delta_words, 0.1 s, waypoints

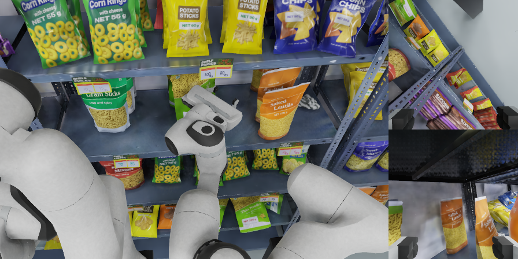R 108 655 765, 63 -4 78, 77 13 -62, 73. L -498 896 336, -15 88 45, -52 32 -79, 78. Camera 865, 0 74 68, 100 0 0

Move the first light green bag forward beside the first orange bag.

R left 80 up 9 near 7 tipnear 1 ccw 3 tipright 2 open 2 L right 0 tipaway 0
